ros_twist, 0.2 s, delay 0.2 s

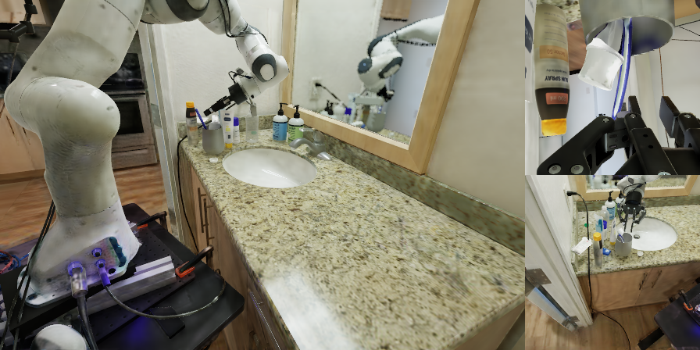R 507 271 173, -64 58 -51, -71 -70 9, 27. Camera -96 -579 392, 66 61 -43, 68 -73 2

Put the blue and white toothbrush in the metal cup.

twist: {linear: {x: 0.046, y: -0.045, z: 0.041}, angular: {x: 0.00, y: 0.00, z: 0.00}}
gripper: {position: 0.027}
